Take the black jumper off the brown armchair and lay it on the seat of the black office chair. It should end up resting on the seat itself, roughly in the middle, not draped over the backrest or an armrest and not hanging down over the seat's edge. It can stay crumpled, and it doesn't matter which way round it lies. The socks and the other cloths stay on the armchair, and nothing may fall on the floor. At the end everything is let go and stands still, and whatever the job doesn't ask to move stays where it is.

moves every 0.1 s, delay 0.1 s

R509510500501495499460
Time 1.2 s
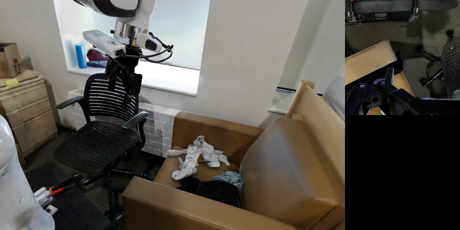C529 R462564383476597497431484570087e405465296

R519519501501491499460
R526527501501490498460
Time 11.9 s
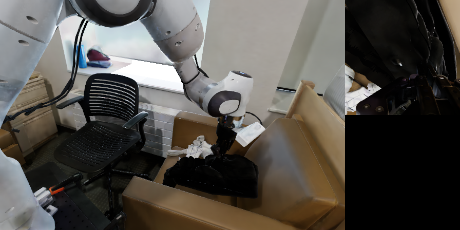C529 R556627388499600500425499434009e471493344

R502502501
R502495501
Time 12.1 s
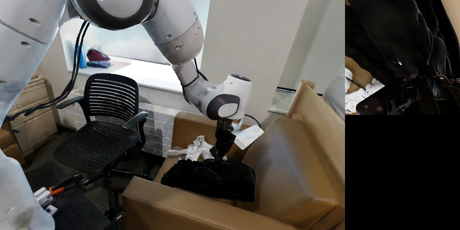C529 R556629388499600500425499434009e472494344

R501496501
R500498500
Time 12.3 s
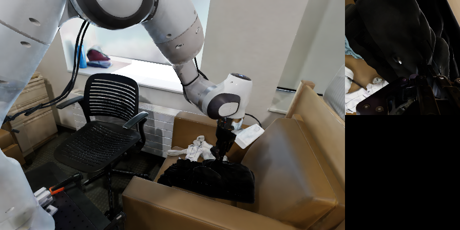C529 R556628388499600500425499434009e471494344

hold
hold
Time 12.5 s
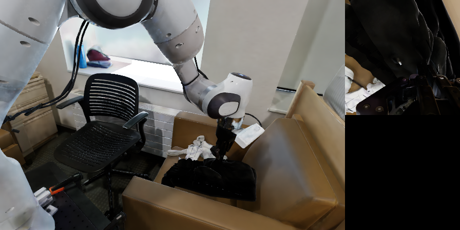C529 R556628388499600500425499434009e471494344

hold
hold
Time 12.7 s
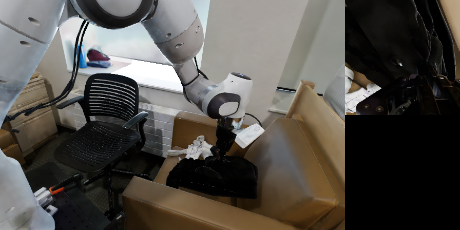C529 R556628388499600500425499434009e471494344

R496486502
R492472504
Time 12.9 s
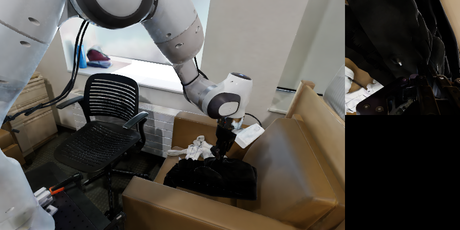C529 R556628388499600500425500434009e471493344

R487463506
R485466506
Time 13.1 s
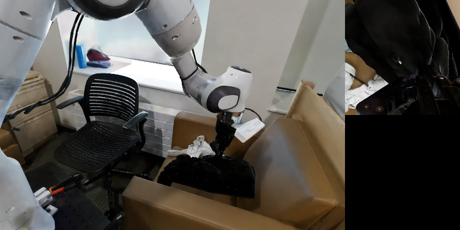C529 R554621389499600500425500434009e468490343

R483473507
R481474508
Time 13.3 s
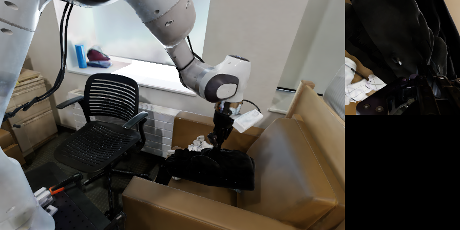C529 R551614390499600500425500434009e464485341

R477474510
R475477510
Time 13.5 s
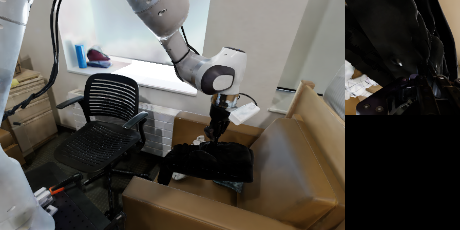C529 R547608393499600500425500434009e460482340

R473483510
R471485511501501500490
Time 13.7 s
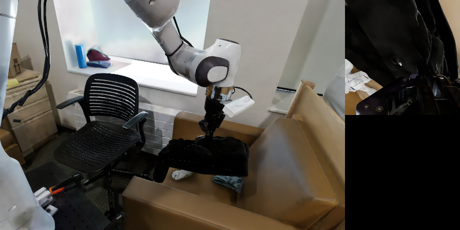C529 R542604395499600500425500434009e455478339

R469489512501502501490
R469491513
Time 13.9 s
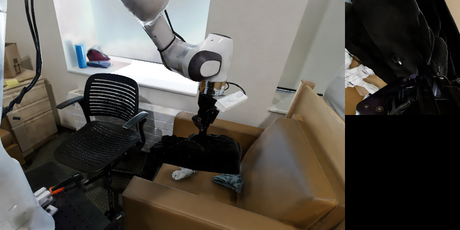C529 R536601397499600501424500435009e452476338

R468496514501502501490
R468498515
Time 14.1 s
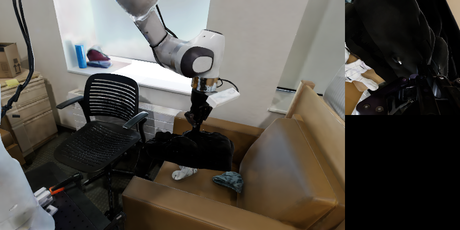C529 R529600400498600501423499436009e448474337

R468499514502502500490
R468500514
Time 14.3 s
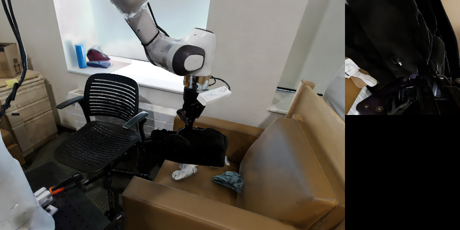C529 R522599403498600502422499437009e445472337

R468501513501501501490
R468501514501502501490
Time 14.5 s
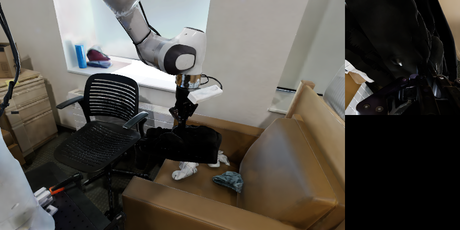C529 R515599405498600503422500438009e442471336

R469500515
R468500514502501500490
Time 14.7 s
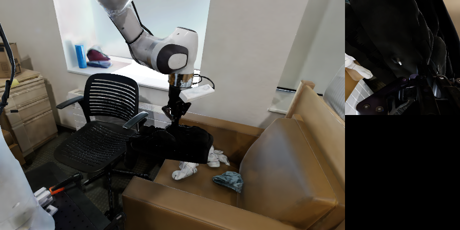C529 R508600408497600503421499439009e440470336

R467500514502502500490
R468500514
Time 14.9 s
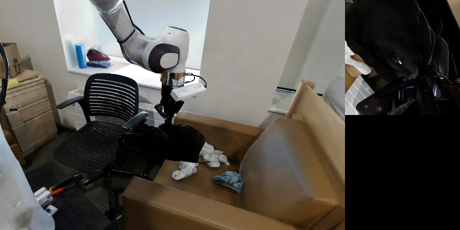C529 R501600411497600504420500439009e437469335

R468500514501501501490
R469500515501502501490
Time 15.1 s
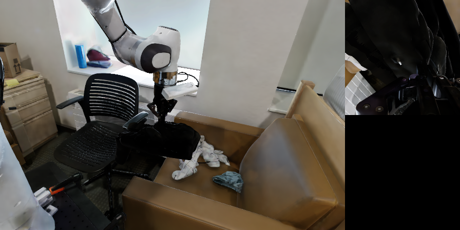C529 R495600414496600504420500440009e435468335

R469500514
R468500514502501500490
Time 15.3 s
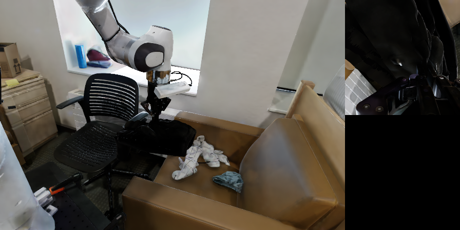C529 R488600417496600505419499441009e433468335

R467500514502502501490
R469500514
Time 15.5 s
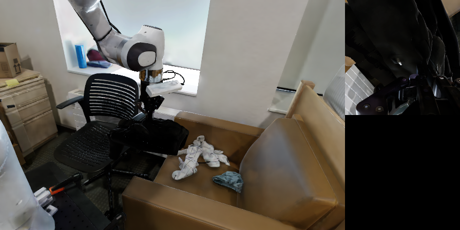C529 R481600419496600506419500442009e431467335

R469500515
R468500516502502500490
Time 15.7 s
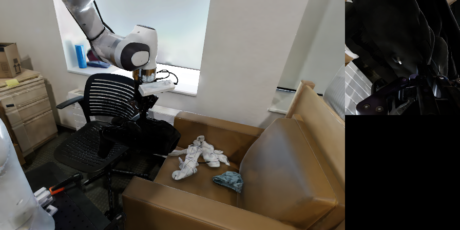C529 R474601422495600506418499443009e429467335

R468500514
R468500514502502501490
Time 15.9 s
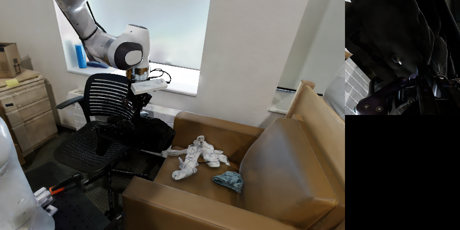C529 R467601425495600507417500444009e428467335

R468499514
R468499515501501501490
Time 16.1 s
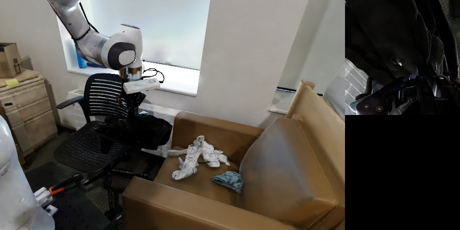C529 R461601428494600508417500445009e426467335

R468500514501502501490
R468500515
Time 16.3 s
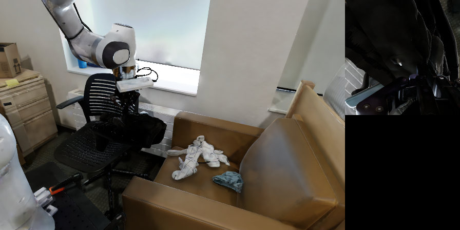C529 R454601430494599508416499445009e425467336

R468501515502502501490
R468501516
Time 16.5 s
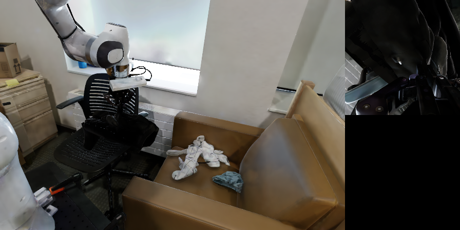C529 R447601433493599509416499446009e424467336

R469501516
R469501516501502500491
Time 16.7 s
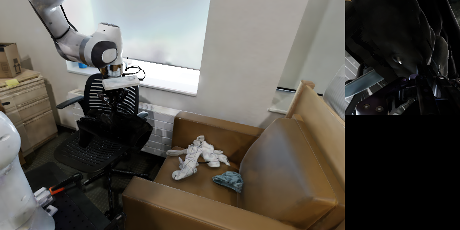C529 R440601436493599510415499447009e423467337

R469501516
R468502516502501501491
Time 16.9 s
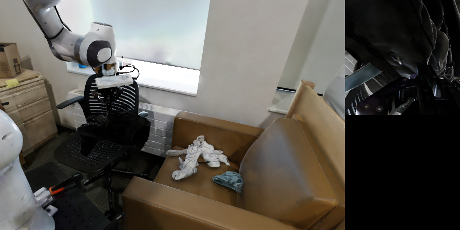C529 R433601438493599511414499448009e422467338

R468501517502502501491
R468501517
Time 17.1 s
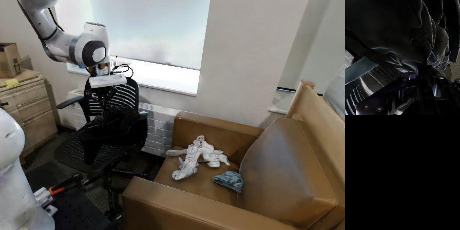C529 R427602441492599512414499449009e421468340

R468502517501501501490
R469503518
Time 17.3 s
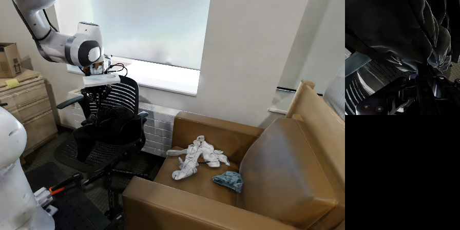C529 R420602444492599513413499450009e421468342

R471505519501502501490
R470506520
